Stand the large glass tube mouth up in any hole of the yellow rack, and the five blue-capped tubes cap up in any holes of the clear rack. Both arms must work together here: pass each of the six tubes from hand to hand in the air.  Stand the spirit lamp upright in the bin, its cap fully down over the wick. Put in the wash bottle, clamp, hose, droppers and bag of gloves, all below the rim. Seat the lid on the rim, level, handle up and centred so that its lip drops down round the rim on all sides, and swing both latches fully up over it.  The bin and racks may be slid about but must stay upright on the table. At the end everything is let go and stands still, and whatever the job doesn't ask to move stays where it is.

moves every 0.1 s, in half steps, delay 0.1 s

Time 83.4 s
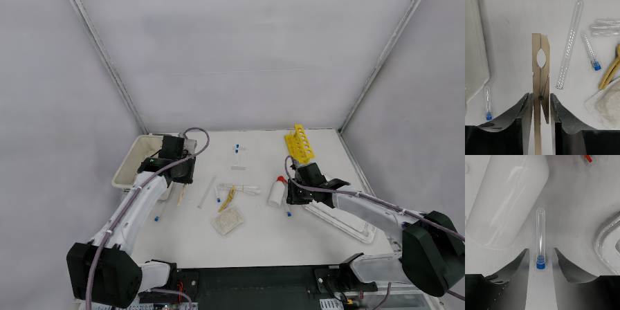C551 R556689341478586546597517515021 L452659351508580560599501485016

L450446543510504495490
L450448541510504497490
L452448541510506497490
L437446551510504495490
L446450541512502495490
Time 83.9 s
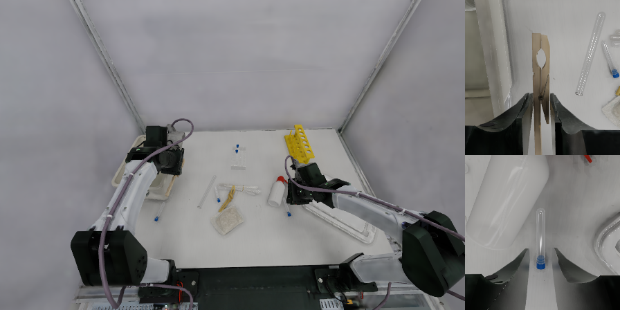C551 R556689341478586546597517515021 L440656358508580559599501486016

L446452541510502497490
L450454539510504497490
L435448552512504497490
L446454541512502497490
L444458539510502497490
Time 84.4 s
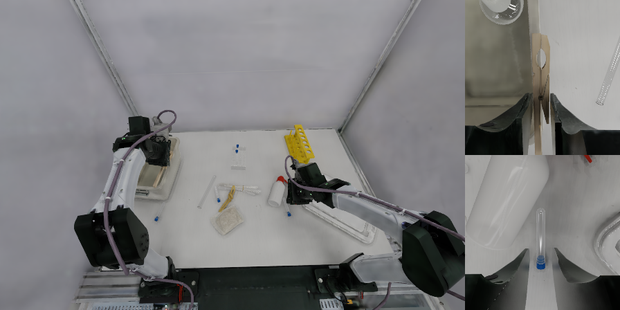C551 R556689341478586546597517515021 L426654366506580560599501488016

L446458539510504497490
L433454550512504497490
L444458541512502497490
L442468537510502497490
L446470537510502497490
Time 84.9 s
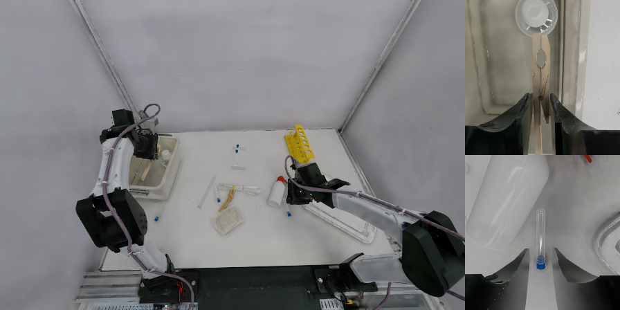C551 R556689341478586546597517515021 L413654373505580560600501490016

L437468545512502497490
L444470539510502497490
L456480528510502497490
L473486523510504497490
L481486521512504497490
